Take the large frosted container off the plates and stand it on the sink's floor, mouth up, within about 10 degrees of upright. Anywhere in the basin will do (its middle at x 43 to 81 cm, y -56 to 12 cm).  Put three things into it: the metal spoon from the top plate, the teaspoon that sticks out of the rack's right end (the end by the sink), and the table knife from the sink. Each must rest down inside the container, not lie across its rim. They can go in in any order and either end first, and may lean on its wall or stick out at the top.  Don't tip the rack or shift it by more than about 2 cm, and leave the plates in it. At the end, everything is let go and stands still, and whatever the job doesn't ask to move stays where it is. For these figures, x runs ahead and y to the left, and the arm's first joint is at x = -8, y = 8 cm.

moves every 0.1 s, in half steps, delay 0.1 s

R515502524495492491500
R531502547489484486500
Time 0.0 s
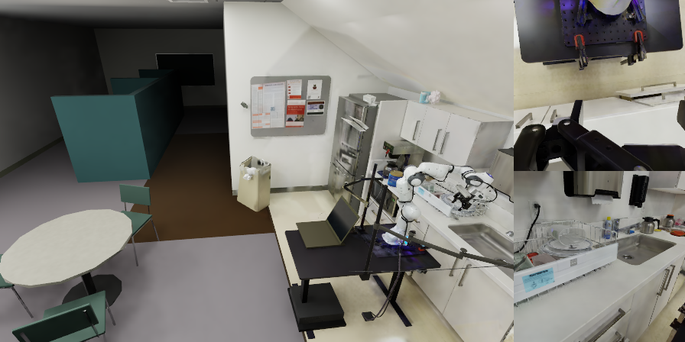C526 R899802709467592520503480598089e807736726

R544504569484476477494
R548506583479472473494
R544508583478472471493
R541508578478472471500
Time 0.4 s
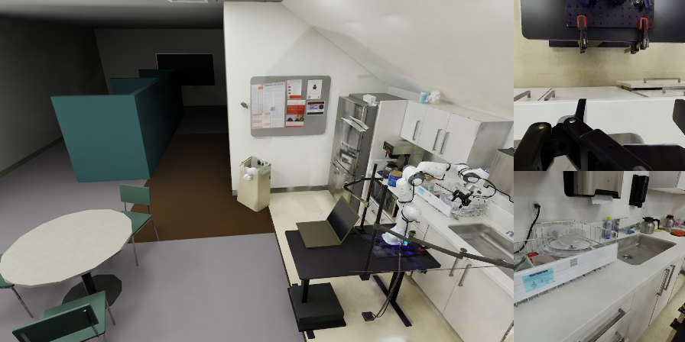C526 R906802718473596511490486598083e806737727

R539508575477474470495
R539508572477474470500
R541508571477474470495
R542508573477474470500
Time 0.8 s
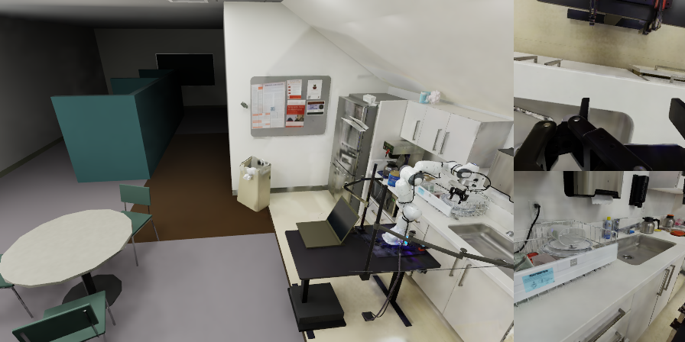C526 R913803731486599498474498596077e803737728

R544508572478474471495
R544508572478474471500
R544508572478474471495
R546508572480476470500
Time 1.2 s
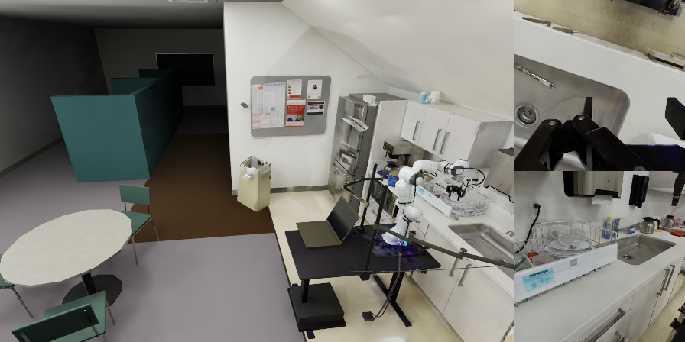C526 R922803744502599486459514590071e802737729

R546508572480474470500
R549508573480474470500
R552510574478474471495
R555510574478474471495
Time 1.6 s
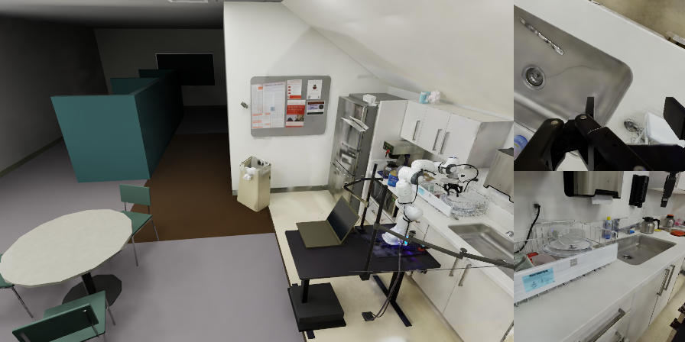C526 R929803756519596478450529581067e802737731

R555512574480474470494
R556512576481474472500
R555514574481474472495
R556514576481474472500
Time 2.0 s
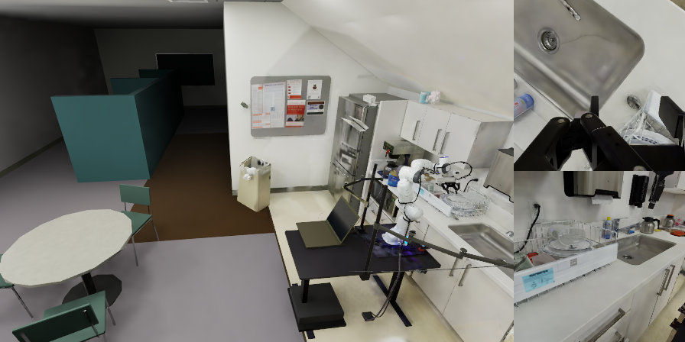C526 R936804766533590473444542572061e805737733

R557516575482474471500
R558516577483474473500
R558518577483474473500
R560518576483472473500
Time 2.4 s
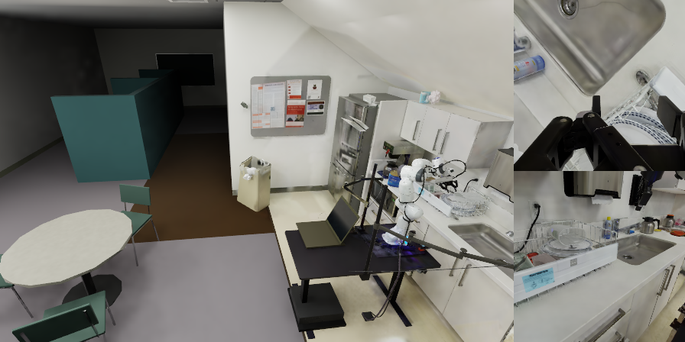C526 R945806780551581470442558557058e810736736

R562520575483472473494
R565520573486474473494
R567522572486474473494
R570522572488474472500
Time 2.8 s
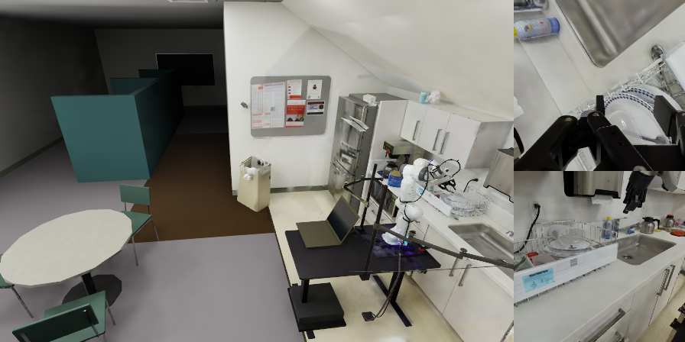C526 R953809790566570472443570543052e817735739

R571524574489474474500
R574528575490472476500
R575530574493472476500
R577534573493472476500
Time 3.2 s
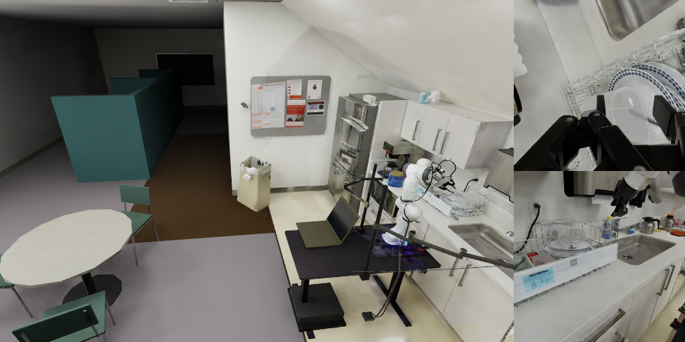C526 R962813800578558477448580529051e827736743

R577538568495474477500
R577542568495474477500
R577546568496474479500
R577546568496474479500
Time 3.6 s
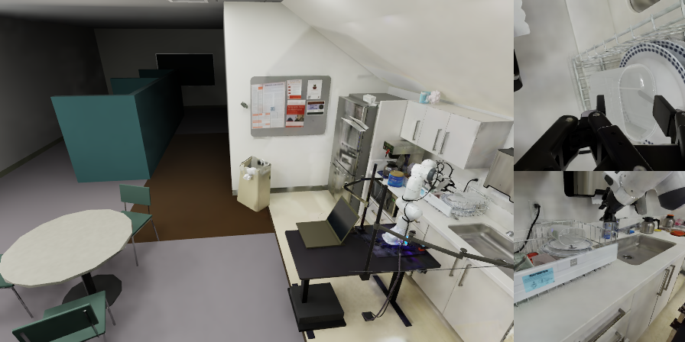C526 R972818809587547485456588518051e839738745

R573544566497474480500
R564538559500478484500
R555532551501482486500
R539518537501488490500
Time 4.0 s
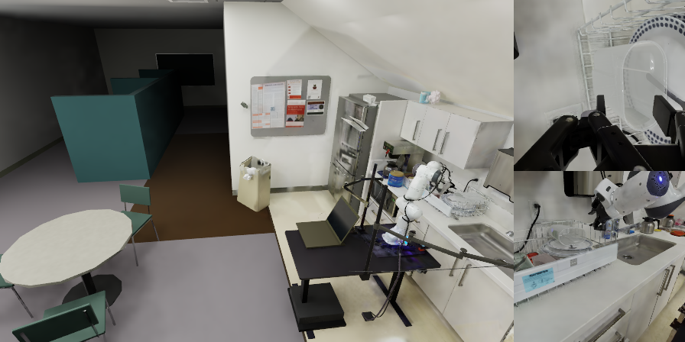C526 R980824815592540494461591511051e849741747

R531512532501490490500
R528508527501490490500
R525506525501492490500
R522508521499494491500
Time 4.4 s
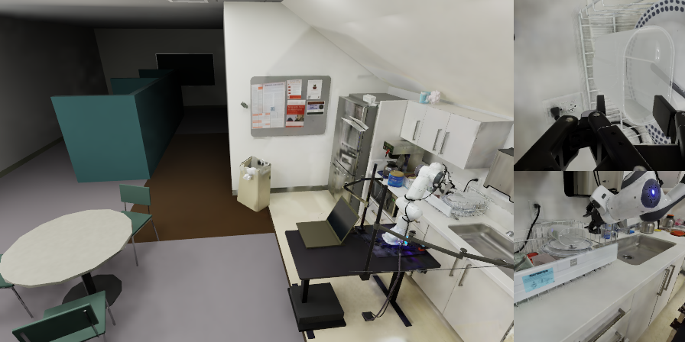C526 R985827820593536500464593508051e856744748

R521508520500494493500
R519506519500494493500
R519506519500494493500
R519506516500496493500
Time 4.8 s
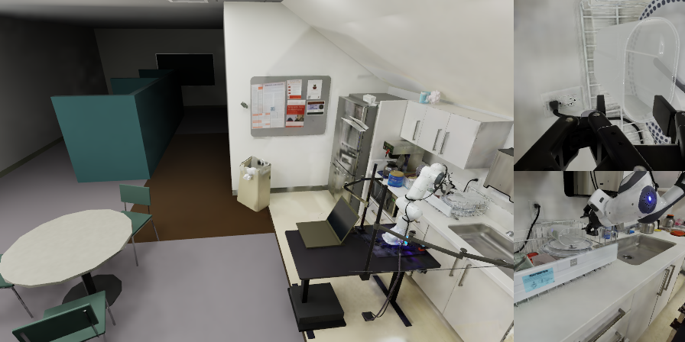C526 R987829822594534502466594506051e858746749

R514502512500498493500
R511500510501498495500
R507498508
R505496504
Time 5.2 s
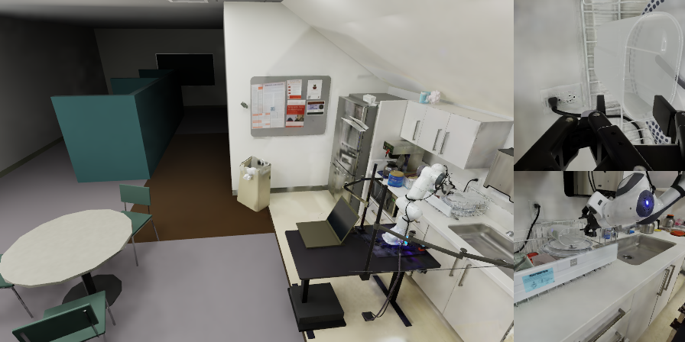C526 R988830823594533503467594505051e860747749

R505496504
R504496502
R504498502
hold
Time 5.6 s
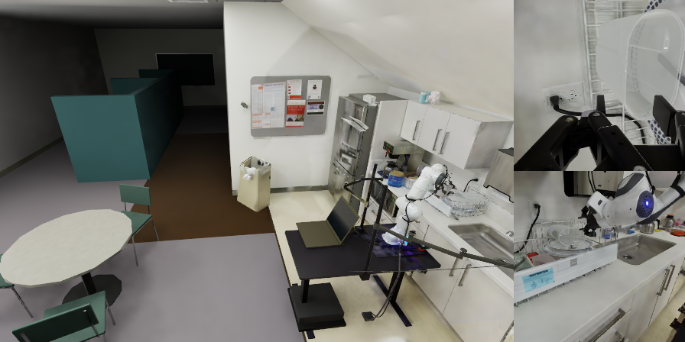C526 R988830823595532504468595505051e860747749

hold
hold
hold
hold
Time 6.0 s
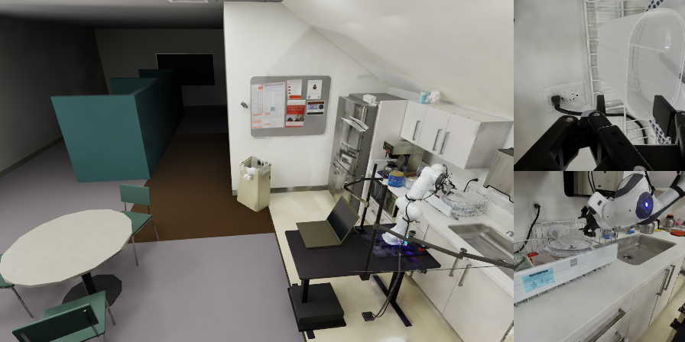C526 R989830824595531504469595506051e861748750

hold
R525512499499500491495
R550526498500502484495
R571542497501502478493
R583554498501502478500
R585552502501502483494
